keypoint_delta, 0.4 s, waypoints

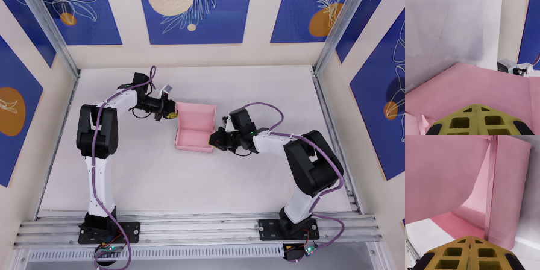R 27 901 499, -70 67 25, 68 73 -5, 0. L -93 854 610, 91 41 -2, 41 -91 -1, 0. Camera 955, 0 86 51, 100 0 0

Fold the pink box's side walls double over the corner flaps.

R502506497503506497504505496 L504481485492518502489516503
